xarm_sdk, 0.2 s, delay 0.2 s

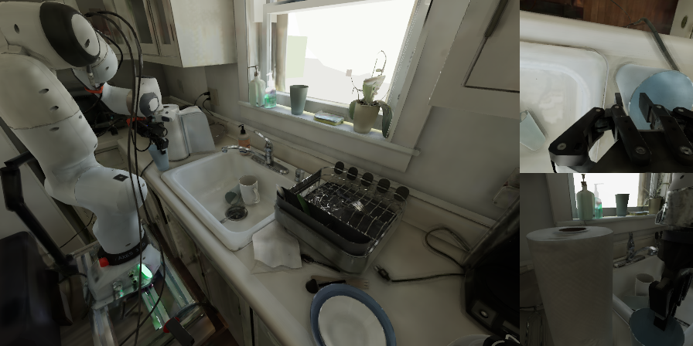R 293 405 118, -1 15 -99, -10 98 15, 25. Camera 6 -600 576, 58 61 -54, 72 -69 -1
arm.set_servo_cartesian([292.6, 404.9, 117.9, 171.2, 0.4, -174.0])
arm.set_gripper_position(257)

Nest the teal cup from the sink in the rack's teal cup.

arm.set_servo_cartesian([292.4, 403.2, 144.4, 171.3, 0.4, -174.3])
arm.set_gripper_position(256)
